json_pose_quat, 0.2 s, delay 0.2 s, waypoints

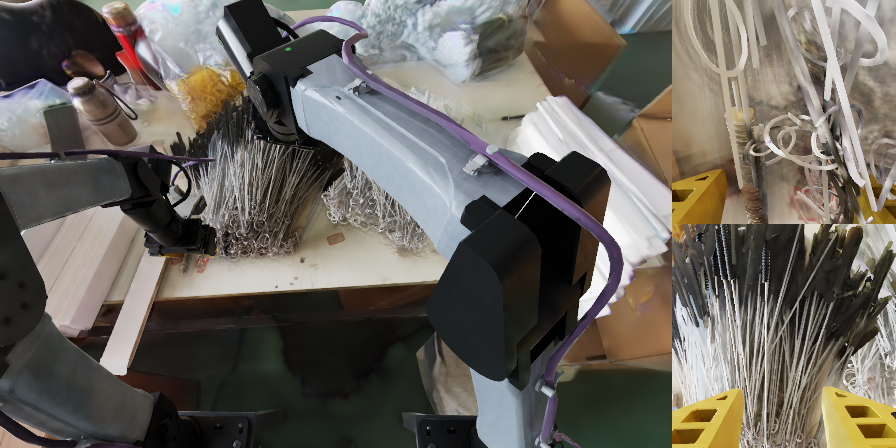R 455 75 211, 60 18 -78, -3 -97 -24, 40. L 322 296 13, 0 0 -100, 2 -100 0, 57. Camera 62 -23 570, 50 4 -87, 1 -100 -4
{"right": {"position": [0.455, 0.075, 0.211], "rotation": [0.110, -0.941, 0.051, -0.315], "gripper": 0.040}, "left": {"position": [0.322, 0.296, 0.013], "rotation": [0.001, 1.000, 0.009, 0.000], "gripper": 0.057}}

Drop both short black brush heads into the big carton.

{"right": {"position": [0.449, 0.066, 0.212], "rotation": [0.086, -0.942, 0.059, -0.318]}, "left": {"position": [0.322, 0.296, 0.012], "rotation": [0.001, 1.000, 0.010, -0.004], "gripper": 0.058}}
